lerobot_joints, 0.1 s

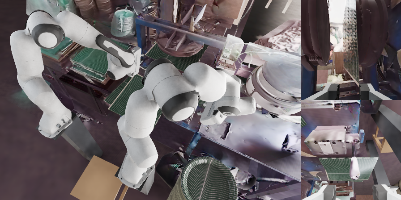R joints -33 9 -9 -131 34 102 74, 372 -510 236, 0 71 -70, -100 1 0, 45. L joints -18 19 -15 -127 151 131 -24, 566 -10 253, 96 -20 -20, -19 5 -98, 25. Camera -232 -501 1121, 49 26 -83, 47 -88 0
{"right_j1.pos": -33.4, "right_j2.pos": 8.7, "right_j3.pos": -8.6, "right_j4.pos": -130.6, "right_j5.pos": 34.0, "right_j6.pos": 102.2, "right_j7.pos": 74.2, "right_grip.pos": 58, "left_j1.pos": -18.2, "left_j2.pos": 18.9, "left_j3.pos": -15.4, "left_j4.pos": -127.4, "left_j5.pos": 150.8, "left_j6.pos": 130.7, "left_j7.pos": -23.9, "left_grip.pos": 31}

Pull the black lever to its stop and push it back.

{"right_j1.pos": -33.4, "right_j2.pos": 8.7, "right_j3.pos": -8.6, "right_j4.pos": -130.6, "right_j5.pos": 34.0, "right_j6.pos": 102.3, "right_j7.pos": 74.2, "right_grip.pos": 58, "left_j1.pos": -17.4, "left_j2.pos": 11.7, "left_j3.pos": -15.5, "left_j4.pos": -132.3, "left_j5.pos": 149.5, "left_j6.pos": 136.9, "left_j7.pos": -23.6, "left_grip.pos": 33}
